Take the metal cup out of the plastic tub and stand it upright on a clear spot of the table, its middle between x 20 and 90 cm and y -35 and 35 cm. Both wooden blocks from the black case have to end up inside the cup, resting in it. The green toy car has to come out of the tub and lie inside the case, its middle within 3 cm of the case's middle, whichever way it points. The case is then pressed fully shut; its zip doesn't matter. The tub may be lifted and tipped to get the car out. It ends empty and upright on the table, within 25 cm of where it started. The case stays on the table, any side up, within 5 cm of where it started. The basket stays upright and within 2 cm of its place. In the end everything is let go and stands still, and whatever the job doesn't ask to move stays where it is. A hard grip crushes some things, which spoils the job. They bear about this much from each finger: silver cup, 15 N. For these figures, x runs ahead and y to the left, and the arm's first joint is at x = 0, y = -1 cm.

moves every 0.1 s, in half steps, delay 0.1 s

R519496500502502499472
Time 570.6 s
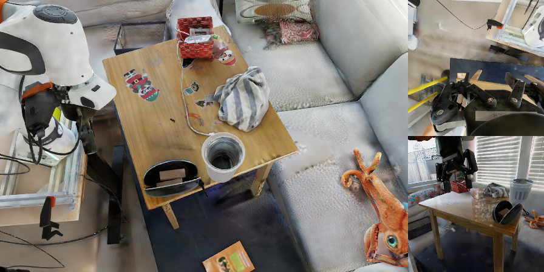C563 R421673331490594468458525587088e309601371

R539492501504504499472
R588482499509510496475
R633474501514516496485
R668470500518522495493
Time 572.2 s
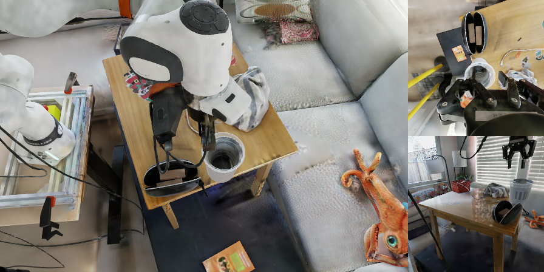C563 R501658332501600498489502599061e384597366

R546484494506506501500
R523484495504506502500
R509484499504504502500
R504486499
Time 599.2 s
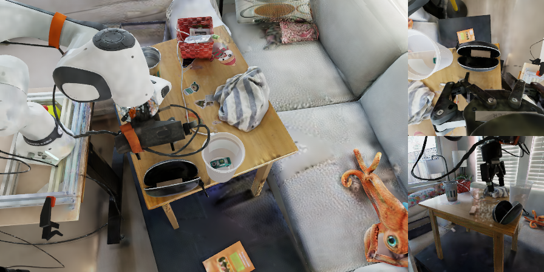C563 R466679326507597478403502476088e344590362

R526506478492506503500
R518502483494502502500
R512500485
R510502486
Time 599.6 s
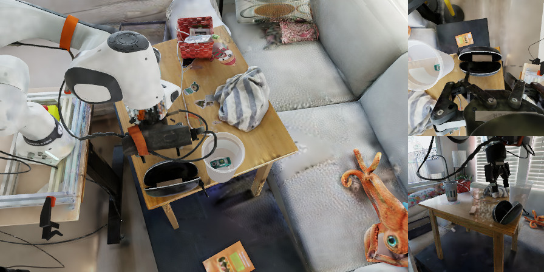C563 R468679325506597476402501478088e349590363

R510504489
R507504493
R505504497
R504502499
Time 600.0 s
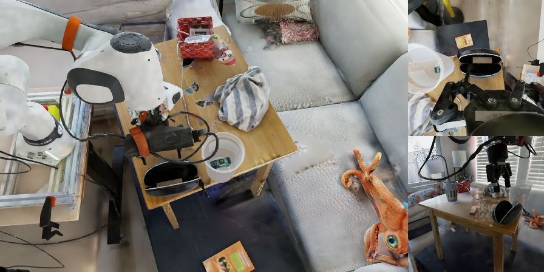C563 R469679324505597474402500478088e350590364

hold
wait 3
R499508498
R499516496
R501542487
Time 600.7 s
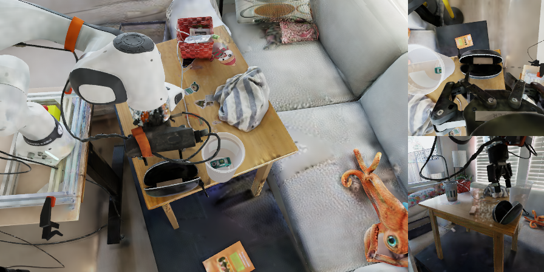C563 R470680323505596474402500478088e352590364

R504566481
R501590476
R501602473
R500602474
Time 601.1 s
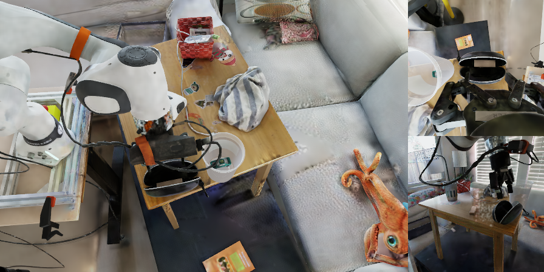C563 R471687321506596474402500479088e355590364

R499596477
R498580482
R497566485
R498546489
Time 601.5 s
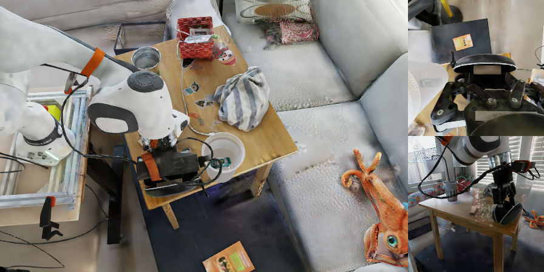C563 R472702317505596474402499479088e363591364

R496532493
R495518496
R493510500
R493506500
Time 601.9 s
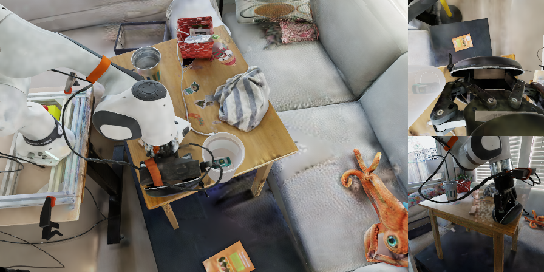C563 R472705316505596473402499480088e366591364

R491506501
R491506501
R491506501
R492504503
R493502504
R497500507
